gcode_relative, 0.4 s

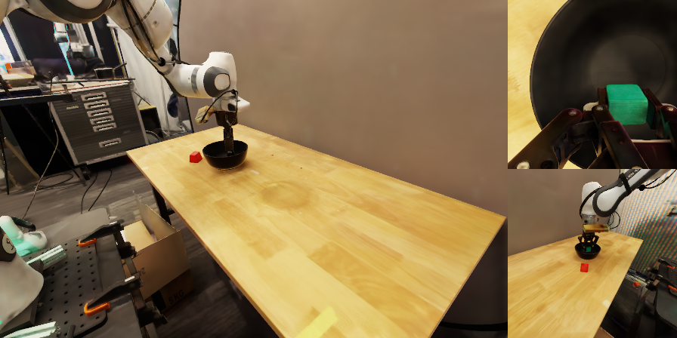R 636 255 46, -3 -1 -100, 45 89 -2, 32. Camera 264 -534 417, 46 76 -45, 84 -54 -6

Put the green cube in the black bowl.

G91 G1 X0.0 Y-0.5 Z-10.4 A0.1 B-0.1 C0.1 S0.1
